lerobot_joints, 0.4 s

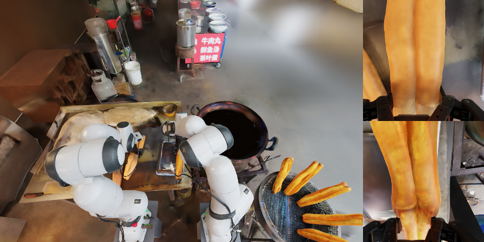R joints 42 28 -17 -119 23 116 11, 391 -8 79, -48 1 -88, -2 -100 0, 47. L joints 2 -2 9 -157 5 149 13, 360 330 107, -10 2 -100, -11 -99 -1, 71. Camera -120 -38 1156, 62 2 -78, 4 -100 0
{"right_j1.pos": 41.6, "right_j2.pos": 27.8, "right_j3.pos": -16.8, "right_j4.pos": -118.7, "right_j5.pos": 22.7, "right_j6.pos": 115.9, "right_j7.pos": 10.7, "right_grip.pos": 52, "left_j1.pos": 2.2, "left_j2.pos": -1.9, "left_j3.pos": 9.4, "left_j4.pos": -157.1, "left_j5.pos": 5.2, "left_j6.pos": 149.3, "left_j7.pos": 13.1, "left_grip.pos": 79}

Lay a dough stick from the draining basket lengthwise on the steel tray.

{"right_j1.pos": 41.5, "right_j2.pos": 29.3, "right_j3.pos": -16.6, "right_j4.pos": -117.3, "right_j5.pos": 23.1, "right_j6.pos": 117.5, "right_j7.pos": 10.3, "right_grip.pos": 52, "left_j1.pos": 2.2, "left_j2.pos": -1.9, "left_j3.pos": 9.4, "left_j4.pos": -157.1, "left_j5.pos": 5.2, "left_j6.pos": 149.3, "left_j7.pos": 13.1, "left_grip.pos": 78}
